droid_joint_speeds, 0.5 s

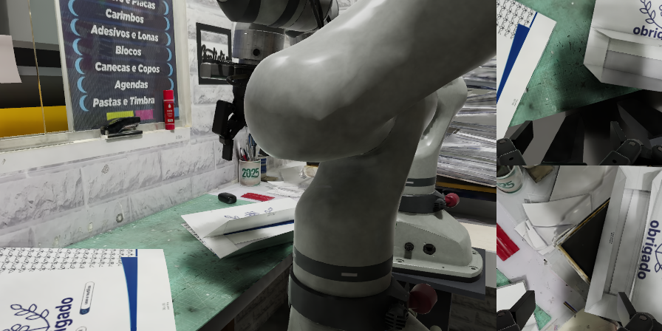R joints -30 -13 -8 -130 -19 119 12, 348 -573 317, -11 -25 -96, -65 -71 26, 88. L joints -17 -48 -26 -166 -17 124 -10, 248 24 242, 13 0 -99, -31 -95 -4, 88. Camera -121 631 372, 50 -84 -20, -86 -51 0

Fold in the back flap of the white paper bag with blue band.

[-0.06, 0.38, -0.04, 0.36, -0.06, -0.15, 0.15, 0.00, -0.05, 0.34, -0.16, 0.12, -0.06, 0.11, -0.08, 0.00]
